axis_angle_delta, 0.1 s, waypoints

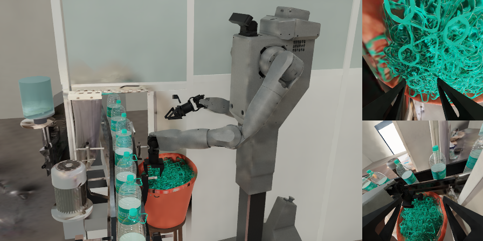R 449 -240 339, 94 0 -35, -11 -95 -30, 89. L 581 -94 61, 0 -1 -100, -98 19 -1, 66. Camera 1042 1644 1040, -32 -88 -34, -94 34 0

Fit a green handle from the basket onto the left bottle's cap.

right position: -0.1 0.0 -0.2
left position: -0.1 0.3 -0.5; rotation: 0.73 -0.54 0.42 1.0; gripper: 6.0
